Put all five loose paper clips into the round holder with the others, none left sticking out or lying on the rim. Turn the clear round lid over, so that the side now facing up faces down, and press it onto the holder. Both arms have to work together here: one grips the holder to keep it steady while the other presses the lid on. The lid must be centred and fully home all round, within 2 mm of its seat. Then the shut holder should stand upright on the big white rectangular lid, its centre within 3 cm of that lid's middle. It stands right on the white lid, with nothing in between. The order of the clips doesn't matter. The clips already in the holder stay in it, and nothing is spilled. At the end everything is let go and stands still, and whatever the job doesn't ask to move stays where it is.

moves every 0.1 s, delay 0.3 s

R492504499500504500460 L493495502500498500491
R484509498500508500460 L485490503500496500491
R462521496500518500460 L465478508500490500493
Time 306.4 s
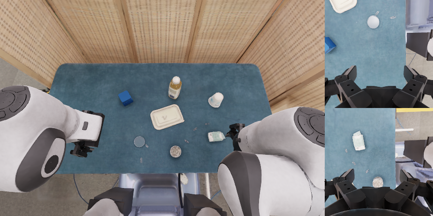C570 R563640262502600499493499400085e554556145 L440639273499600501492501400085e431556154

R443533494501526500460 L447467510499485500500
R428543492501532500462 L432458512498481500500
R423548491501536500471 L425453514497480500500
R423549490501538500480 L425454516496479500500
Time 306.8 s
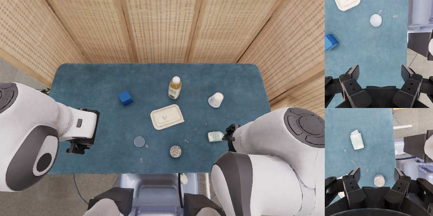C570 R557642262501600498482499402059e553556145 L435635275500600502497502400076e431556154

R424548491501539500489 L427456517496479500500
R425548492501539500500 L436463517495481501500
R424548493501539500500 L445468516495484501500
R423548493501540501500 L460478513494488501500
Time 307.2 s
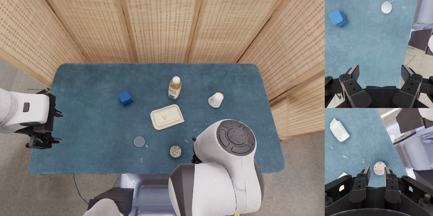C570 R533655259501600499449499414027e550555148 L414621278501600505516504401076e433555157

R422548493500540501500 L471486510494491500500
R420547494500540502500 L483494506495494500500
R418546496499540503500 L490498503495497501500
R423549498499537504500 L494500500496498501500
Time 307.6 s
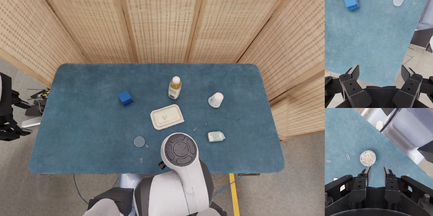C570 R510668256502600501420502440026e545552156 L398610282501600504531504405076e433552164

R429552500498534504500 L496501499496498501500
R443554501497524504500 L496501498497498501500
R454556503497516504500e435522534 L496501498497499501500
R466555504498511503500e427529514 L496501499
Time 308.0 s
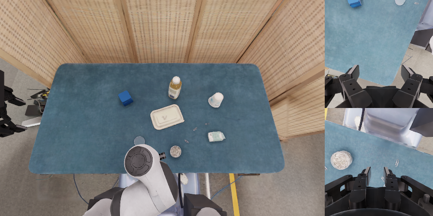C570 R488682253503600503404504474026e539550171 L396609284501600503534503406076e433551168

R473559501499508502500e421534502 L497500500
R483559498499505500500e423535496
R494558499500503497500e428535493
R503549501501501495500e442530494
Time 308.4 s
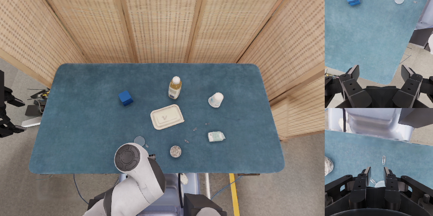C570 R477689254499600501401499487026e532551183 L395609283500600501534501406076e433550168

R507534506502500494500
R504517509502500496500
R499507509
R498503507
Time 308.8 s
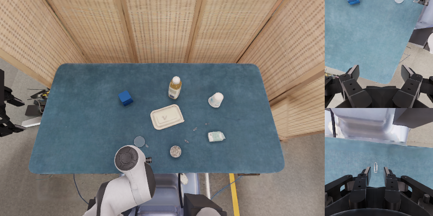C570 R473701251498600498400498491026e519557183 L395609283500600500535500406076e433550169

R499503505
R500503504
R501503502
R501502501
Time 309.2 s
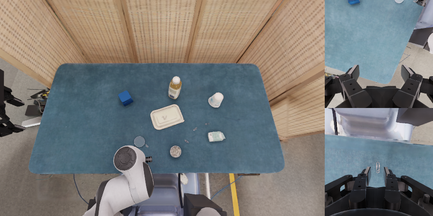C570 R474704253500600499400500491026e514560182 L395609283500600500535500406076e433550169

hold
hold
hold
hold
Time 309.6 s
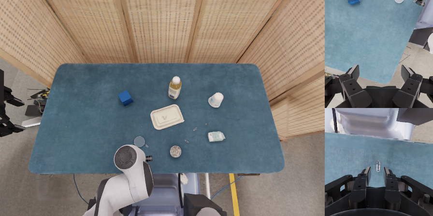C570 R474704253500600500400500491026e513560182 L395609283500600500535500406076e433550169

hold
R498506503500499501495
R497513507500499501495
R498515508
R500514508
R500511507
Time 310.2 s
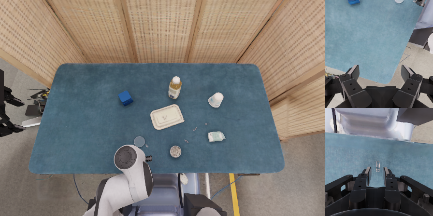C570 R473705253500600499400500491022e512561182 L395609283500600500535500406076e433550169

R499508505
R498506504e491507497
R498505503e492506497
R499505503
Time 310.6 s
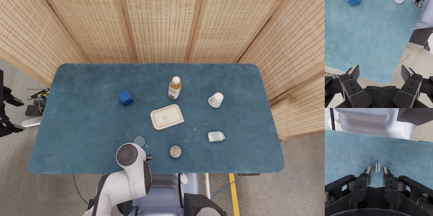C570 R474709254500600498400500490020e509563184 L395609283500600500535500406076e433550169

R499504503
R499504503
R499503503
R499502503
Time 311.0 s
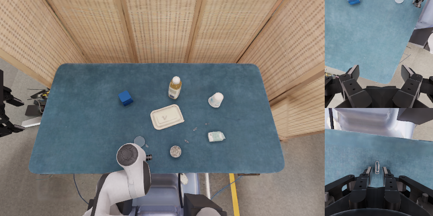C570 R473711255500600499400500490020e507565183 L395609283500600500535500406076e433550169

R499502503
R499501503
R499501503
R499502503
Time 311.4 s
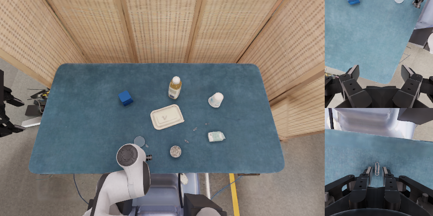C570 R473712254500600499400500490020e506566183 L395609283500600500535500406076e433550169

R499502503
R499502503
R499502503
R499502503
R499502503
R499502503
R499502503
R499502503
R499502503
R499502503502499500479
R499499503502499500479
R499494503502499500483
R496494502502499500492
R497494501502499500493
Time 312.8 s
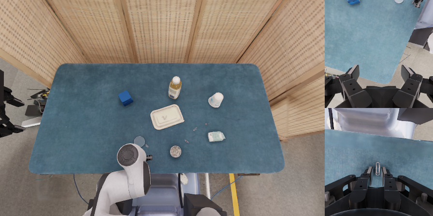C570 R474712255500600498400500491013e506566183 L395609283500600500534500406076e433550169

R499495501502499499493
R500496500502499499493
R500497501
R500500500500500500493
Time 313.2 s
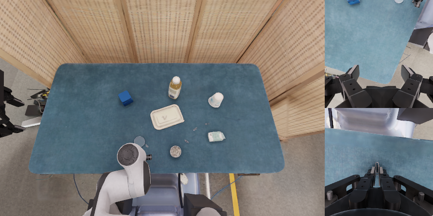C570 R473711255500600499400499490007e506566183 L395609283500600500534500406076e433550169

hold
hold
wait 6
R499491499
R499482500
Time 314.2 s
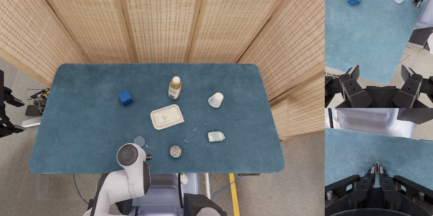C570 R473711255500600499400499490007e506566183 L395609283500600500534500406076e433550169

R500467500500489500493
R501454497499479501493
R510449493498470501493
R519450489496464502493
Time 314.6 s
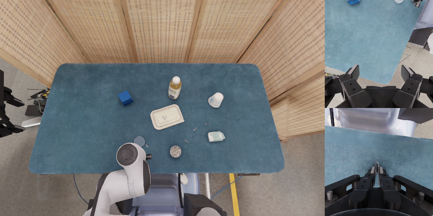C570 R474710256501600500401501488007e507564183 L395609283500600500534500406076e433550169

R533462488494460502493
R537475485492463503493e574470521
R533490481491470503493e554480515
R537500482492468502493
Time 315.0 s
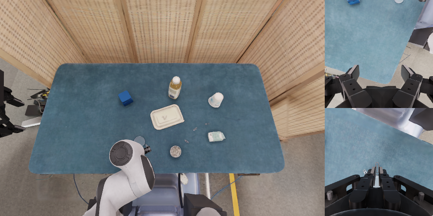C570 R476695261503600506409506459007e519557182 L395609283500600500534500406076e433550169

R543505487494463500493
R549506493496459498493
R552505497497457498493
R552504499498458499493
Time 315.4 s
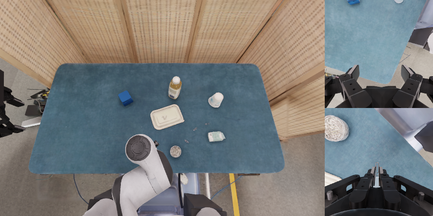C570 R486689262499600503428501431007e535550186 L395609283500600500534500406076e433550169

R552504499499460499493
R548505498500463499493
R543507497500466499493
R538513497500476499493
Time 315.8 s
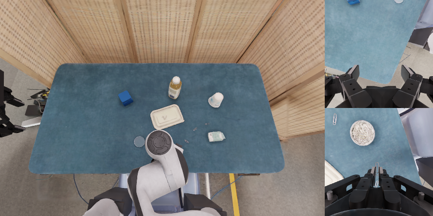C570 R501689264499600500464500407007e539549185 L395609283500600500534500406076e433550169

R535518497500484499493
R527524495500491499493
R520529494499495500493
R511527493498497501493
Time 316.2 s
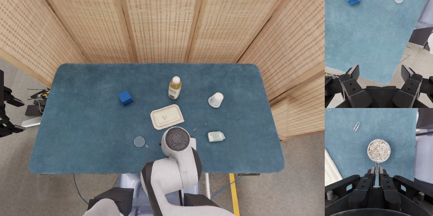C570 R513690266500600501494501400007e541549186 L395609283500600500534500406076e433550169

R504524492
R500518492
R498513492
R499509492
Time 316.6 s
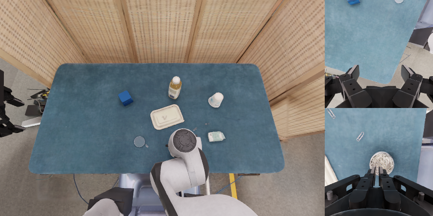C570 R519695267501600502501502400007e543549191 L395609283500600500534500406076e433550169

R499507492
R500506493
R500506493
R501506493
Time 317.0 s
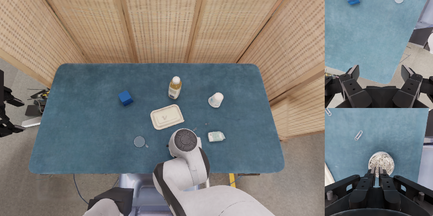C570 R519698267500600501501501400007e546549195 L395609283500600500534500406076e433550169

R501505494
R501503496
R501501499
hold
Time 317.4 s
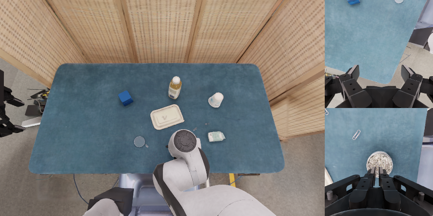C570 R519699265500600500501500400007e546549196 L395609283500600500534500406076e433550169

hold
hold
R501499501500500500519
R501498501500500500519
R500490501500500500518
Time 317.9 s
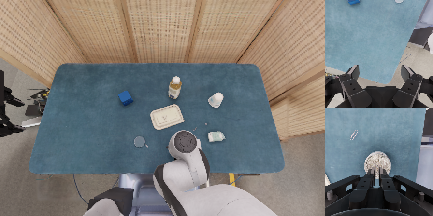C570 R519699265500600500500500400007e546549197 L395609283500600500534500406076e433550169

R499482501500500500510
R479470505500510499500
R459461507500520498500
R435466511500530498500
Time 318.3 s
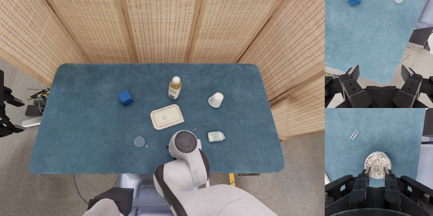C570 R519699265499600500499500400025e546549196 L395609283500600500534500406076e433550169

R427476510499532498500
R440486507498526499500
R451498507496523500500
R461504508495521502500
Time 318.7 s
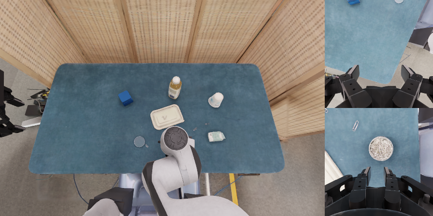C570 R508691268500600502479502402026e542549191 L395609283500600500534500406076e433550169

R454511509495524504500
R460512506494520505500e529517567
R464526503493519503500
R471538501493519501500
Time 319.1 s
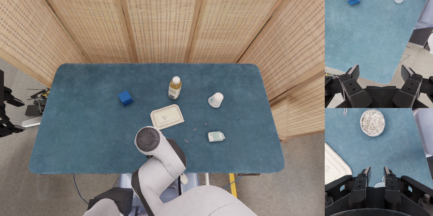C570 R493689271503600506458507410026e545550199 L395609283500600500534500406076e433550169

R480543500495514499500
R486543500495508499500
R492534501496504499500
R494525504498502500500e489515521
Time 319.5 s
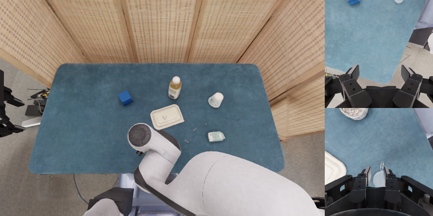C570 R483695272499600504441503419026e552555216 L395609283500600500534500406076e433550169

R496514505e489508511
R497507504
R497502503
R498501503
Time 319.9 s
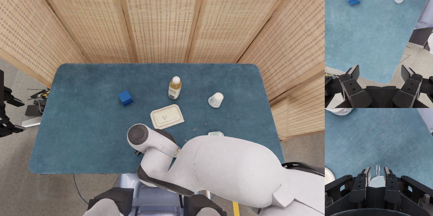C570 R481705272499600500437500422026e551561227 L395609283500600500534500406076e433550169

R499501503
R499501503
R499501502
hold
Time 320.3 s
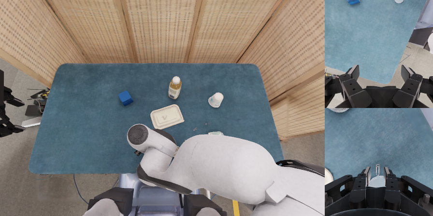C570 R481706272499600500437500422026e549562227 L395609283500600500534500406076e433550169

hold
hold
hold
hold
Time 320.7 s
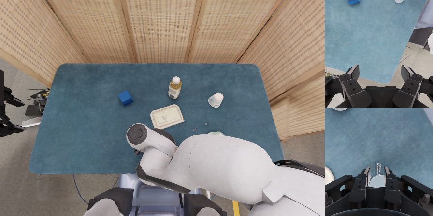C570 R481706273500600501437501422026e549562227 L395609283500600500534500406076e433550169

R500505498499501499494
R499510498499501499494
R498512498
R498513499
R499511501
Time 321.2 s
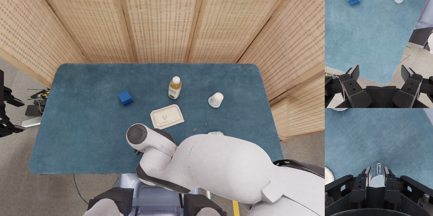C570 R481707273500600501436501423022e548562228 L395609283500600500534500406076e433550169

R499509502e491503502
R499507502e490502500
R498505502
R498502501
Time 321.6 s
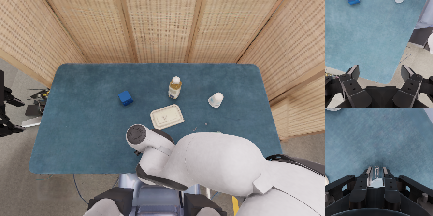C570 R481710272501600499435500424020e547564230 L395609283500600500534500406076e433550169

R498501501
hold
R499501501
Re494499496
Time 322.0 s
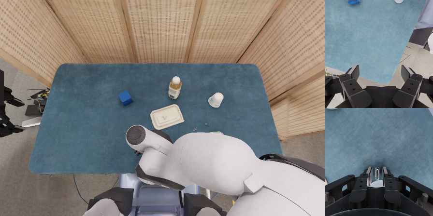C570 R481712272502600500436501424020e544564230 L395609283500600500534500406076e433550169

R498501500e494499496
hold
hold
hold
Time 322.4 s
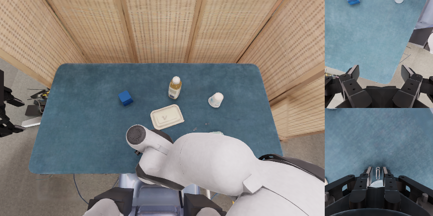C570 R481712272502600500435501424020e544564230 L395609283500600500534500406076e433550169

hold
R499501500500498502480
R499500500500498502480
R499500499500498502484
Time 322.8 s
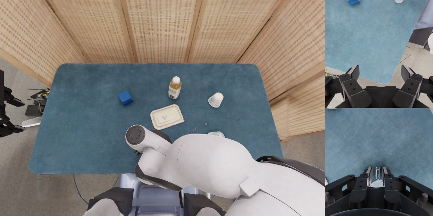C570 R481712272502600500435501424020e543564229 L395609283500600500534500406076e433550169

R500500498499498501493
R501500498499499501493
R502500498500499500493e498498496
R502501498e498498496
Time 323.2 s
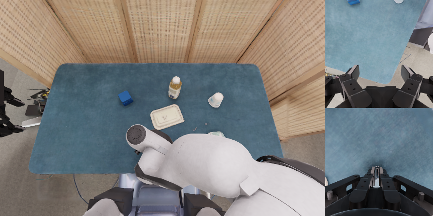C570 R480712273501600500436501423007e543564229 L395609283500600500534500406076e433550169

R502501498
R500500500
hold
hold
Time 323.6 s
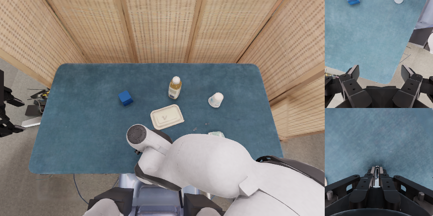C570 R480712273500600500436500423007e543564229 L395609283500600500534500406076e433550169

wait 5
R500491500
R500482500
R505459499500491500493
R511437499501481499493
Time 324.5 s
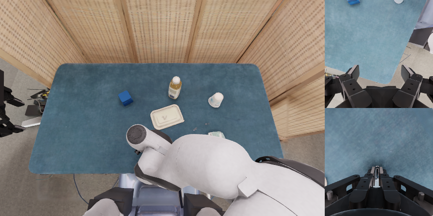C570 R480712273500600500436500423007e542564228 L395609283500600500534500406076e433550169

R539433496502473497493
R562440493503470496493
R564460491503476494493
R574478487503475493493
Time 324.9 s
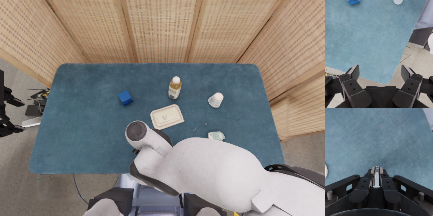C570 R477703273495600498445496416007e545560223 L395609283500600500534500406076e433550169

R579489483502473493493
R579496482501472494493
R577498484502473495493
R566504488502479495493
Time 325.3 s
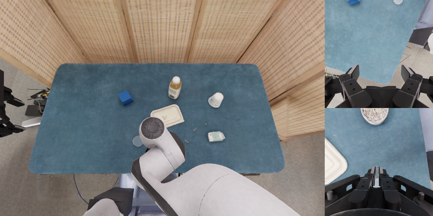C570 R492691273495600499470498405007e547551205 L395609283500600500534500406076e433550169

R555510490502485496493
R537516493502491497493
R523520494501495498493
R512518497501497498493
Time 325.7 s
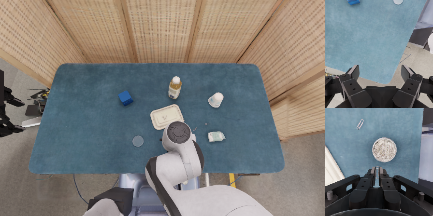C570 R513693269498600499494499400007e546549194 L395609283500600500534500406076e433550169

R505516498
R501511500
R500506500
R500503501
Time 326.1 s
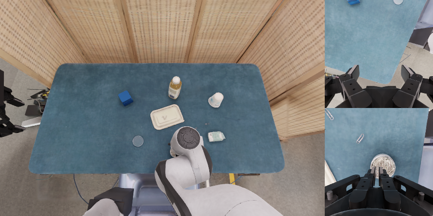C570 R521697268499600500500500400007e548549196 L395609283500600500534500406076e433550169

hold
hold
hold
hold
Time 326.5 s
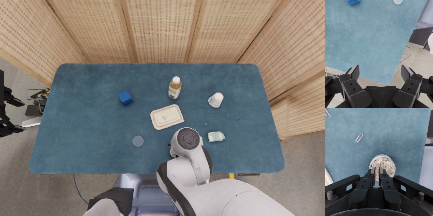C570 R521699267499600500501500400007e549549199 L395609283500600500534500406076e433550169

hold
hold
hold
hold
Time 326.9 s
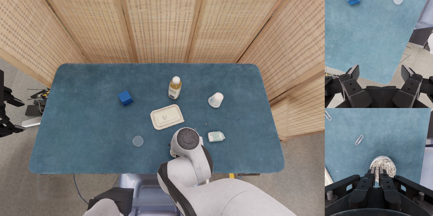C570 R521699267500600500500500400007e549549199 L395609283500600500534500406076e433550169

hold
hold
hold
R501499499500500500519
